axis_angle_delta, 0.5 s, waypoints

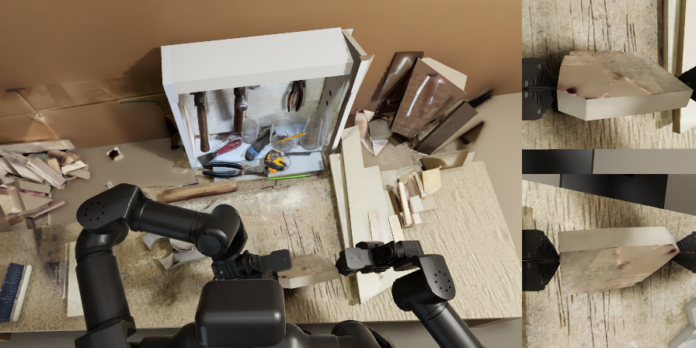R 253 -281 137, 7 37 -93, 99 9 11, 0. L 225 -81 129, 12 -34 -93, -99 -10 -9, 0. Camera -30 -35 1223, 48 -2 -88, -2 -100 1

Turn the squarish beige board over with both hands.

right position: -2.5 1.1 2.5; rotation: 0.05 0.91 -0.42 8.8
left position: -0.1 0.1 3.0; rotation: -0.19 0.82 -0.55 8.7
